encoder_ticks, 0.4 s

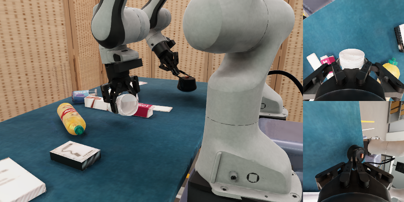R joints -4 11 -5 -131 1 102 45, 342 -304 125, -64 12 -76, -75 14 65, 6. L joints -30 1 13 -154 -11 148 147, 361 127 73, -14 -5 -99, 34 94 -10, 71. Camera -56 749 325, 43 -85 -30, -89 -45 -1
2001,2175,1989,557,2064,3208,2563,6,1701,2065,2196,296,1927,3732,3724,71

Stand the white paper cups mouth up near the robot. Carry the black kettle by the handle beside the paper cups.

2029,2124,2016,499,2144,3221,2645,0,1740,2067,2226,360,1852,3526,3723,71
